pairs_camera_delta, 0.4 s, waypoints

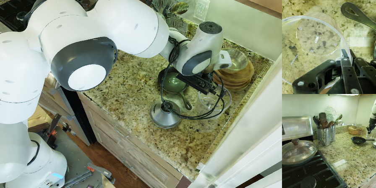R 257 -18 935, 14 54 83, -73 -51 45, 6. Camera 852, 0 -56 -83

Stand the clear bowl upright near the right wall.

position x=-1 y=+4 z=+2 rotation rx=-0.1 ry=+0.0 rz=+0.5 grip=-3
